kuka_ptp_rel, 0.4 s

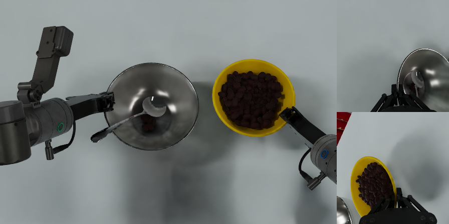R joints 19 58 -58 -100 123 -7 -24, 459 -231 63, 68 24 -69, -41 -65 -64, 5. L joints -12 21 23 -92 -64 50 19, 494 86 76, 54 -45 -71, -19 -89 42, 3. Camera 122 -16 895, 39 0 -92, -1 -100 0

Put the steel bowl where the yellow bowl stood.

R: PTP_REL {A1 -6.06, A2 2.82, A3 -1.58, A4 -8.36, A5 -3.08, A6 -7.68, A7 -0.49}
R: GRIP(0.0)
L: PTP_REL {A1 2.66, A2 -0.87, A3 -2.57, A4 0.30, A5 0.17, A6 -3.61, A7 2.63}
L: GRIP(0.0)
